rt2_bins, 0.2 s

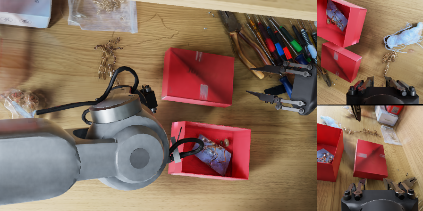R 377 -185 57, 28 68 -68, 94 -7 32, 42. L 334 57 70, 43 -20 -88, -25 91 -33, 26. Camera 136 210 859, 21 -25 -94, 1 -97 26

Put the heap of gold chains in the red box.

0 128 128 128 128 128 128 132 131 133 126 132 127 128 181
